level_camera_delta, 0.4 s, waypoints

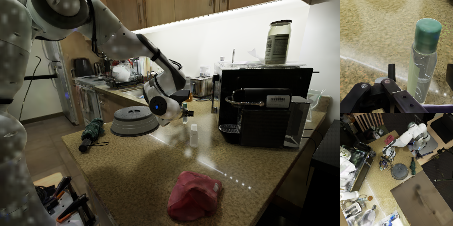R 68 322 869, 34 41 85, 93 0 -37, 60. Camera 379, -1 34 94, 100 4 0

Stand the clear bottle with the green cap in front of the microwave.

R496419490501499500528
